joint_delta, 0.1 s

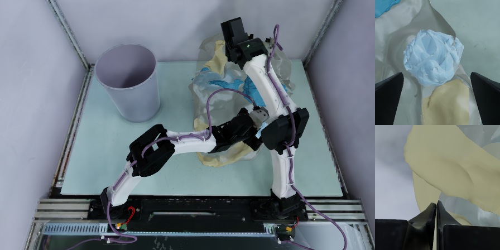R joints 23 122 136 -57 35 103, 539 -144 316, 79 -28 -55, -58 -6 -81, 2. L joints -64 128 92 10 -8 -5, 293 -239 94, 52 -73 -43, -81 -59 2, 90. Camera -191 -1 960, 51 3 -86, 1 -100 -3

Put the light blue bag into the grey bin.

R500500500500500500498 L492602656348456464500
